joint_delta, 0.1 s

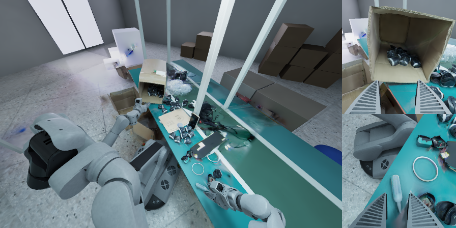R joints -165 -63 63 -93 14 26 74, 222 -493 68, 14 42 -90, 99 -9 12, 44. L joints 95 -5 13 -130 -9 48 43, 591 265 151, 84 39 -37, 42 -91 0, 77. Camera -2 -358 871, 59 33 -73, 50 -87 1

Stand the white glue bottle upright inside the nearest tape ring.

R501503474482480496462499 L500500500500500500500502
